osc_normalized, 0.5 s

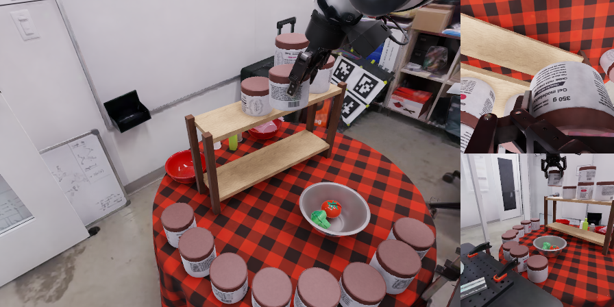R 627 -10 428, 29 9 -95, -16 99 5, 86. Camera 294 493 720, 59 -50 -63, -68 -73 -5

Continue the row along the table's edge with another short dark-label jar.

[-0.212, -0.184, -0.242, -0.001, -0.008, 0.117, -0.03]
